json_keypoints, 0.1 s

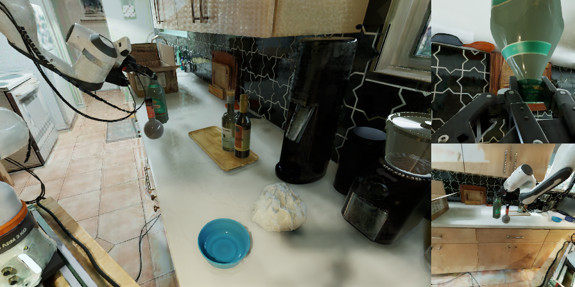R 660 236 255, 82 -6 -57, 7 100 0, 31. Camera 35 -603 468, 69 53 -50, 60 -80 -3
{"arm": {"points": [561.4, 243.4, 322.9, 658.0, 210.8, 254.6, 661.7, 261.5, 254.7]}}

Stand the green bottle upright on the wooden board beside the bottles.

{"arm": {"points": [561.7, 242.3, 341.0, 659.4, 225.9, 272.6, 660.7, 245.9, 272.6]}}
